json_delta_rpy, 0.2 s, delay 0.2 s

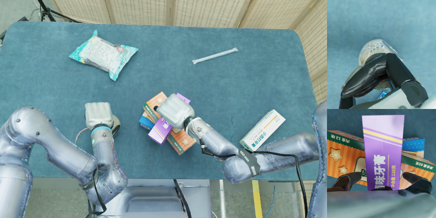R 365 -50 126, 0 0 -100, 55 83 0, 73, tips -9 85 124, -24 149 136, -25 77 86, -40 78 73, -56 70 69. L 358 181 91, 0 0 -100, 99 11 0, 64, tips 10 81 125, 26 137 143, 32 71 98, 44 75 81, 57 70 67. Camera 145 -2 822, 35 -3 -94, 1 -100 4

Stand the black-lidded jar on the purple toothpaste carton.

{"right": {"grip": 0.98, "thumb": {"thumb_x": -0.4, "thumb_y": -1.8, "thumb_z": 0.8}, "index": {"index_x": 0.0, "index_y": 1.9, "index_z": -0.6}}, "left": {"position": {"x": 0.5, "y": 0.8, "z": 0.0}, "grip": 0.18}}
